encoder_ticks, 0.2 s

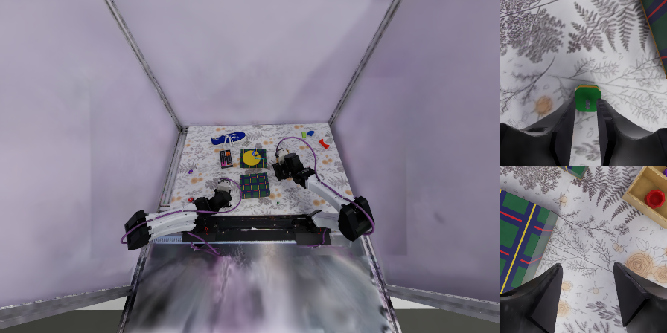R joints 29 70 44 -19 -1 0, 281 -144 114, 61 36 -71, 50 -87 0, 50. L joints -62 46 17 -24 -32 -36, 157 169 40, 71 -20 -68, -26 -97 1, 20. Camera -169 10 958, 50 2 -86, 0 -100 -2
2380,2846,2544,1835,2040,2044,50,1348,2571,2240,1771,1688,1635,20

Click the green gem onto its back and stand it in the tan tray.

2380,2846,2544,1835,2040,2044,50,1339,2575,2219,1801,1683,1633,20
